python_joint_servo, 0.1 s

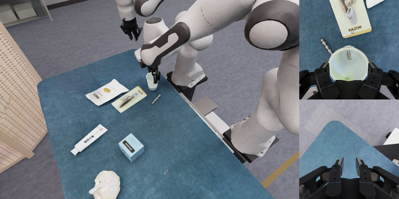R joints -12 -35 -40 -159 -42 120 77, 183 -543 213, -19 -13 -97, -60 80 1, 26. L joints -33 20 -35 -125 17 141 -114, 214 -266 125, -1 -1 -100, -16 -99 1, 67. Camera 581 306 795, -32 -53 -79, -86 52 0
right.servo_j([-0.211, -0.619, -0.696, -2.776, -0.727, 2.102, 1.345])
right.gripper.move(0.026)
left.servo_j([-0.567, 0.351, -0.612, -2.182, 0.297, 2.454, -1.997])
left.gripper.move(0.067)

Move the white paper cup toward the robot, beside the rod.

left.servo_j([-0.612, 0.396, -0.586, -2.124, 0.332, 2.431, -2.049])
left.gripper.move(0.066)
